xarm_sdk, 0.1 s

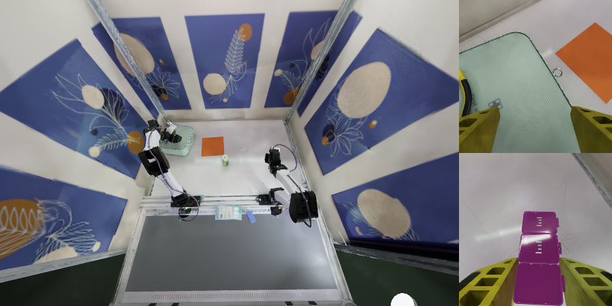R 299 -324 88, 74 -21 -64, -25 -97 3, 40. L 462 392 154, 54 -42 -73, -60 -80 2, 69. Camera -166 -16 942, 51 1 -86, -2 -100 -2
right.set_servo_cartesian([298.6, -323.6, 87.8, 177.5, -50.4, -12.8])
right.set_gripper_position(365)
left.set_servo_cartesian([462.3, 391.7, 153.8, 178.5, -43.0, -35.6])
left.set_gripper_position(631)

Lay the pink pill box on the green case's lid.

right.set_servo_cartesian([307.8, -275.9, 110.9, 179.5, -54.1, 0.3])
right.set_gripper_position(0)
left.set_servo_cartesian([440.6, 350.5, 167.0, 178.5, -45.4, -44.1])
left.set_gripper_position(643)
